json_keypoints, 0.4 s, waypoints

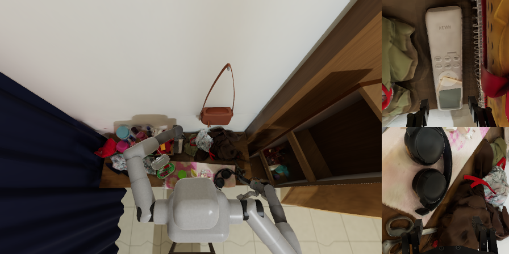R 178 -285 113, 46 54 -71, 47 53 71, 72. L 490 123 58, 11 -2 -99, 13 99 -1, 56. Camera 79 17 1323, 37 1 -93, -2 -100 -2
{"right": {"points": [122.6, -349.8, 197.9, 156.2, -309.7, 80.5, 199.1, -260.9, 145.3]}, "left": {"points": [477.2, 125.2, 177.3, 495.2, 160.5, 57.7, 485.5, 84.6, 58.3]}}

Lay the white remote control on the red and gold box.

{"right": {"points": [122.6, -349.8, 197.7, 156.2, -310.1, 80.1, 199.4, -260.9, 145.4]}, "left": {"points": [477.0, 127.4, 136.2, 494.9, 163.1, 16.6, 485.0, 86.6, 17.2]}}
